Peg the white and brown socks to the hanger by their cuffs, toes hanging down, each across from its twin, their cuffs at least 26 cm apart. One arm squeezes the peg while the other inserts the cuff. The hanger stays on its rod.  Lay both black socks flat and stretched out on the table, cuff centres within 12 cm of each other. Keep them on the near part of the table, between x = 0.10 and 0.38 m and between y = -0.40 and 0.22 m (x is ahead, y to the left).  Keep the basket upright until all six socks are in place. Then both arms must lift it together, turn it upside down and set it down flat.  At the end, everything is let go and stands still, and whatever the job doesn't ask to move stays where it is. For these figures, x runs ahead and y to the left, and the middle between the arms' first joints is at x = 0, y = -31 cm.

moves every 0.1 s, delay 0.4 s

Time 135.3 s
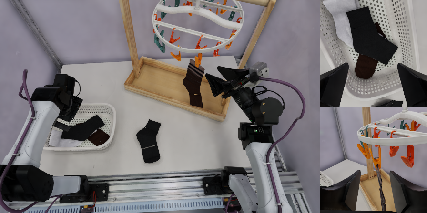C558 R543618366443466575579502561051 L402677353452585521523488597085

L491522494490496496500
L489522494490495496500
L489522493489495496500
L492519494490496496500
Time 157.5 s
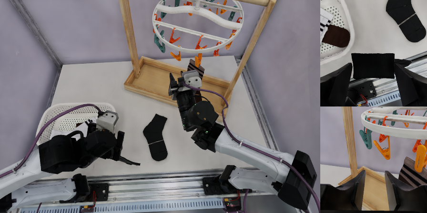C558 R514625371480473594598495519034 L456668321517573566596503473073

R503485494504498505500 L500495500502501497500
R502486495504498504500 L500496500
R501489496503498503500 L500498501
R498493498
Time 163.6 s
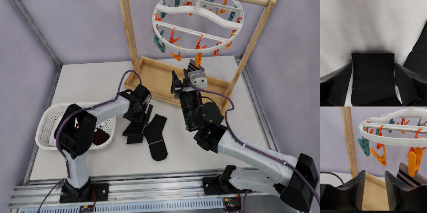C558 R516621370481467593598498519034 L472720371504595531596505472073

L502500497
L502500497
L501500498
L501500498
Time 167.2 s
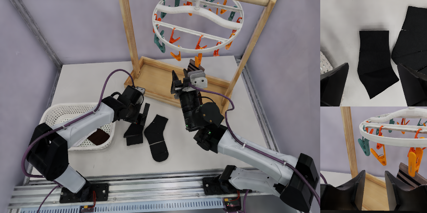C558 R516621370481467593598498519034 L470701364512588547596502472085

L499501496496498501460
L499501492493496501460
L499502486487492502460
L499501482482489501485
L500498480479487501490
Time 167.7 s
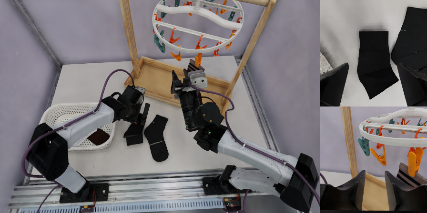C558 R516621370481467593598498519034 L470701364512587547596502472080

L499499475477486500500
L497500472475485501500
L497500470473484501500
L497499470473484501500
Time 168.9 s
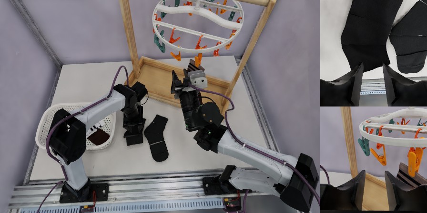C558 R516621370481467593598498519034 L470706350500600501600500506034

L500503481483490500500
L500508486487494499500
L499510489490496499500
L498512490492497499500
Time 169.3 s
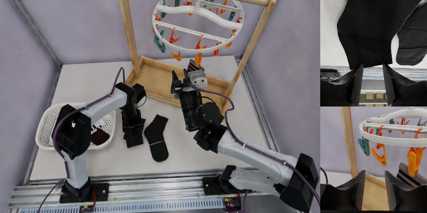C558 R516621370481467593598498519034 L470708344501598480598503520034

L498513493494497499500
L499512493494497499500
L500511492495497499500
L501510490495497498500
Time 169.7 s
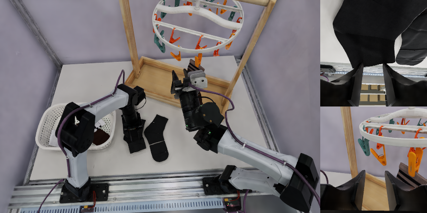C558 R516621370481467593598498519034 L470712342502596473597505523034

L501509488495497498500
L501505489495498498500
L502502489495498498500
L503501489495498498500
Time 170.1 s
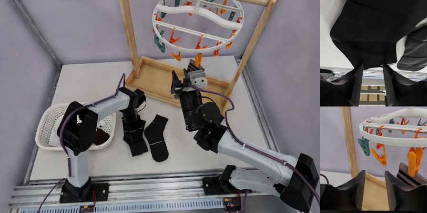C558 R516621370481467593598498519034 L469716341502596472597505524034

L503501487495498499500
L503501486495498499500
L503501485495499499500
L503500486495499498500
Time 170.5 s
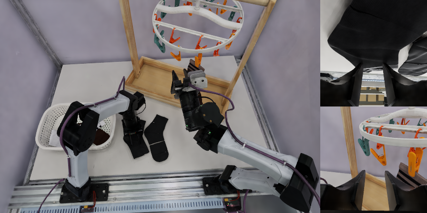C558 R516621370481467593598498519034 L469719340502596472597505525034

L502498488495499498500
L501498489496499499500
L500498490496499500500
L500498491497500500500
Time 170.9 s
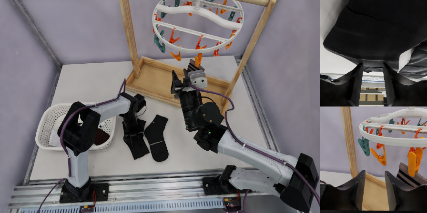C558 R516621370481467593598498519034 L470721338502596472596505526034

L500498491497500500500
L500498491497500500500
L499498492497500500500
L499498494
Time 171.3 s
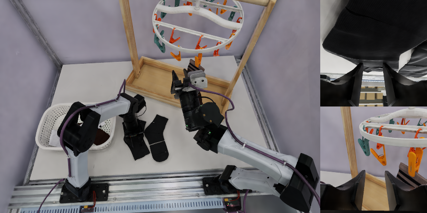C558 R516621370481467593598498519034 L470721338504596471596504526034

L499498494
L499498494
L498498496497501500500
L497498498498503501500
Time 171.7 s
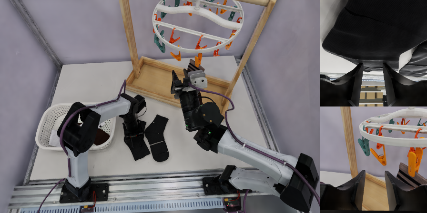C558 R516621370481467593598498519034 L471721337504595470596504526034

L495498501498506501500
L494498504498508501500
L493498507498511501500
L492498509498512501500
L493498508498510501500
L492498509499510501500
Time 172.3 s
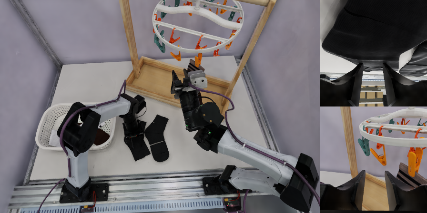C558 R516621370481467593598498519034 L471721337504595470597504525034

L491498511499510501500
L492498510500509501500
L491498512500509501500
L490498513500510501500
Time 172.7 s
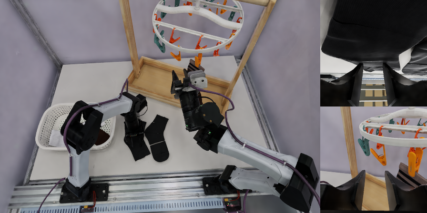C558 R516621370481467593598498519034 L471721337502595468598503518034

L491498513500509501500
L491498511500507501500
L492498508500504501500
L492499508500503502500
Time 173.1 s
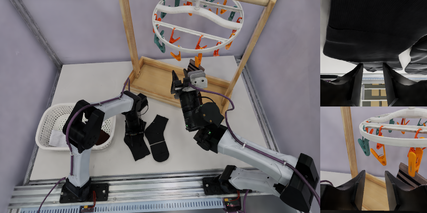C558 R516621370481467593598498519034 L470721338500595467599503511034

L492499508
L492499508
L494498506
L495499503
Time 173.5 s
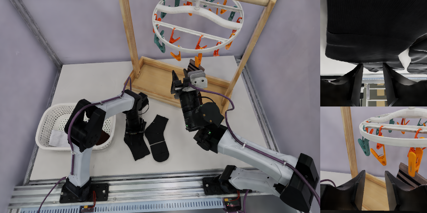C558 R516621370481467593598498519034 L470721339499595467600503506034

L498499500
hold
L501499498
L501499498
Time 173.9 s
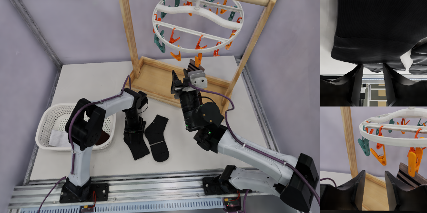C558 R516621370481467593598498519034 L468721342497595468600504504034

L501499498
L502499499
hold
hold
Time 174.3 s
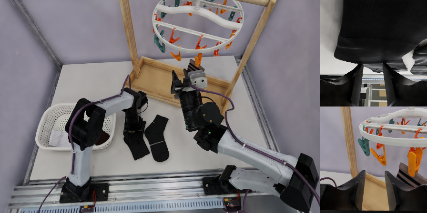C558 R516621370481467593598498519034 L467721342496595468600505503034

L501501499
L501503499
L501504500
L501504500
L501504501500501499500
L500504502500503499500
L499505505500507499500
L498505508500510499500
L497505510501512499500
L497505512501514499500
L497505510502511499500
L496505511502511500500
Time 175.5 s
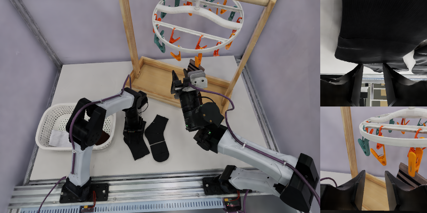C558 R516621370481467593598498519034 L467721342495594467600505501034

L495505511503512500500
L496505510503510501500
L497505508503508501500
L497505506503505500500
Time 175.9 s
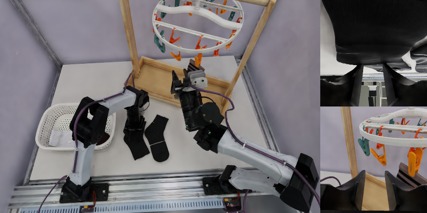C558 R516621370481467593598498519034 L467721343494594466600503491034

L498505506502503500500
L498505505502502501500
L499505505502502501500
L499505505502502501500
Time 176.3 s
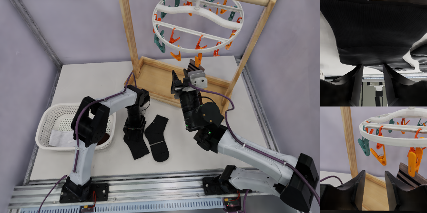C558 R516621370481467593598498519034 L466721345491594467599503484034

L499505505503502500500
L499505505
L499505504
L499498503502501501517
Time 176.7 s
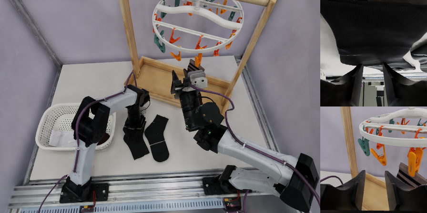C558 R516621370481467593598498519034 L466721345491594467599503483034

L499492501502500501517
L502483503505501500513
L509474504507500496500
L515470511514501494500
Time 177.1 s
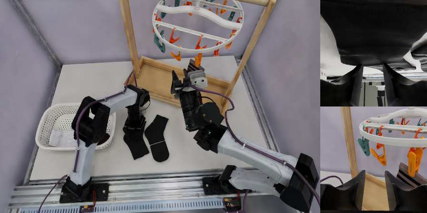C558 R516621370481467593598498519034 L466721345491594467598503482035

L519465516519502492500
L520466521523502489500
L519471523524502488500
L514480524524502488500
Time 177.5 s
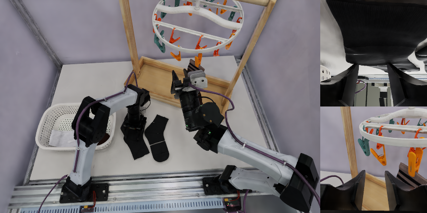C558 R516621370481467593598498519034 L465721346487594470598507480050

L510487522523503489500
L509490521522504489500
L511489521521504489500
L512487520519504489500
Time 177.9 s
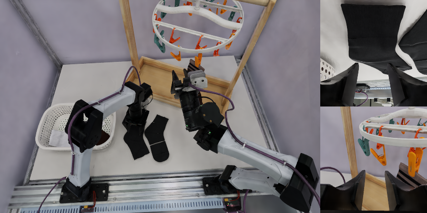C558 R516621370481467593598498519034 L469714354492599491597506477050

L512487515514503491500
L511487512512503491500
L510488509511503492500
L509488508511503492500
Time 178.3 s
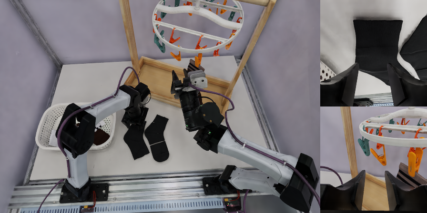C558 R516621370481467593598498519034 L468714359496599510596506474050

L509486509512503491500
L510485510512503491500
L510485507509502492500
L510485505507501493500
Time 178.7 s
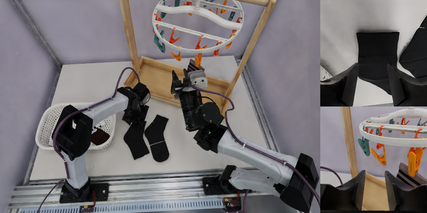C558 R516621370481467593598498519034 L469714363499598520596506472050

L509486502505501493500
L508487500503501494500
L507487498503501494500
L507487497502500494500
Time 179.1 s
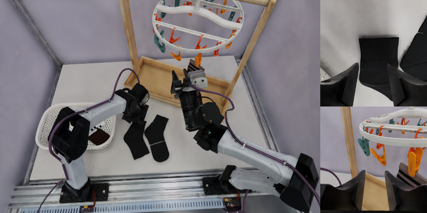C558 R516621370481467593598498519034 L469714365502596527595506471050

L506488497502500495500
L506492498501500496500
L505498497
L503503497
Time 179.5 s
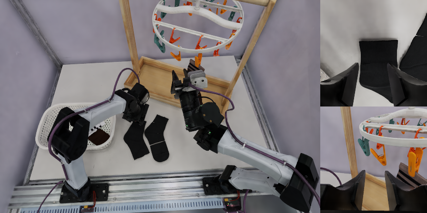C558 R516621370481467593598498519034 L470713367503595530595506471050

L501504497
L501503498
L500503499
L500502500
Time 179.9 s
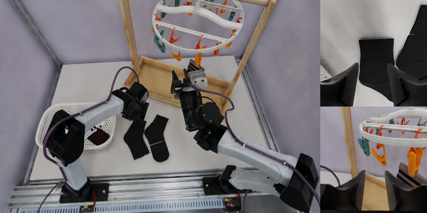C558 R516621370481467593598498519034 L471710367506594533595504470050

L500502500
L499502500
L499502500
L499502500
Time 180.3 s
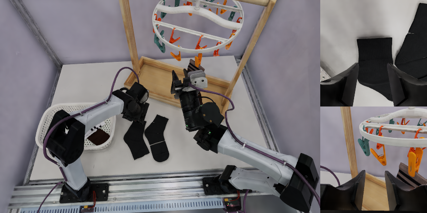C558 R516621370481467593598498519034 L471710366507594532595503470050

L499502500
L499502500
hold
L499502500
hold
L499502500
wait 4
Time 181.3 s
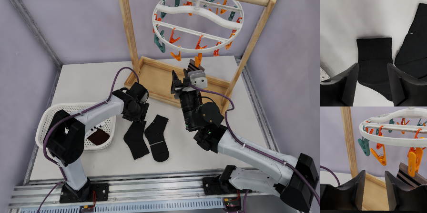C558 R516621370481467593598498519034 L471710366507594532596503471050

L501503502499500500533
L502507503499499500533
L503512505498498501524
L505513507498497500500
L506509508499497500500
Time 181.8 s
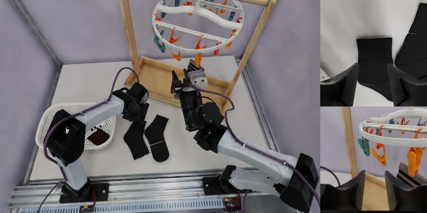C558 R516621370481467593598498519034 L471710366507595532596503471050

L507505509501497499500
L508500510502498498500
L508499511503498497500
L507497511503498497500
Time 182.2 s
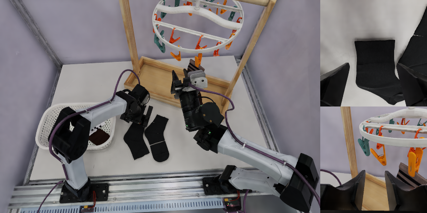C558 R516621370481467593598498519034 L471716365504596527596504471082

L506498510503499497500
L506500508503499498500
L505502507503499498500
L504502505
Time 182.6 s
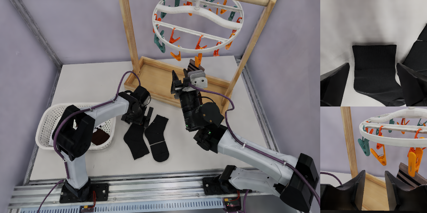C558 R516621370481467593598498519034 L471719366503596526596504473082

L502501504
L501500503
L500500502
hold
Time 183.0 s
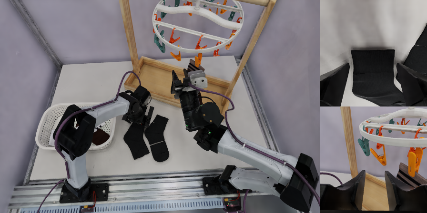C558 R516621370481467593598498519034 L472720367504596528596503473082

hold
L500500501500500500495
L500500501500500500495
L500500501500500500492
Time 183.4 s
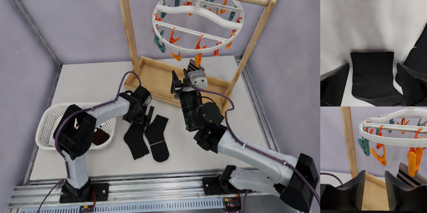C558 R516621370481467593598498519034 L473720368505596529596503474082

L500500501500500500492
L500500501500500500492
L500499501500500500492
L500499501500500500492
L500500501500500500495
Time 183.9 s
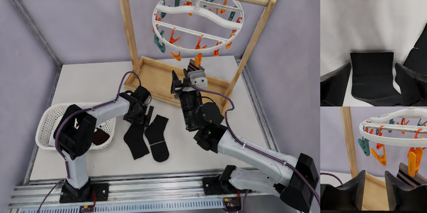C558 R516621370481467593598498519034 L473720368505596529596503474076

L501499502500502500506
L503499503500504500500
L505498504500507500500
L507498506500510500500
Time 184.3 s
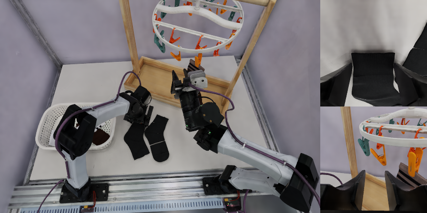C558 R516621370481467593598498519034 L473720368505596529596503474072

L507498505500510500500
L508497505500512500500
L509497505500513500500
L509497504500512500500
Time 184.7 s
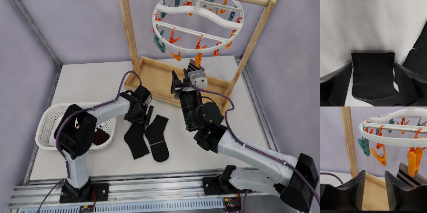C558 R516621370481467593598498519034 L473720368506596529596503472072

L506497502500509500500
L504497500499507500500
L503497499499505500500
L503497499499504500500
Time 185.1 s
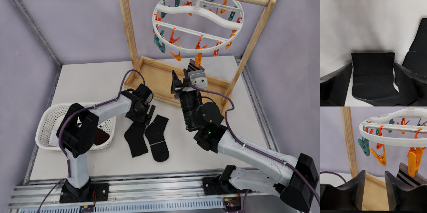C558 R516621370481467593598498519034 L475720370508596528593503464072

L503497498500504500500
L502497499
L501497499
L501497499
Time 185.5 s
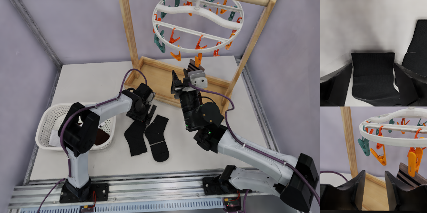C558 R516621370481467593598498519034 L476720371509596528592503461072

L501497500
L501497500
L501498501
L502498501
